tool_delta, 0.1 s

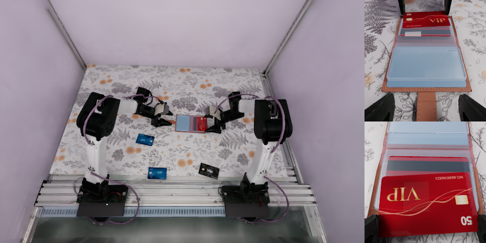R 167 833 464, -73 68 3, 4 0 100, 85. L -29 813 474, 89 45 -6, -6 -1 -100, 58. Camera 850, 4 87 49, 100 -4 0

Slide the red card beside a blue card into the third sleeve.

R524499495499489503496 L500500500500500500499
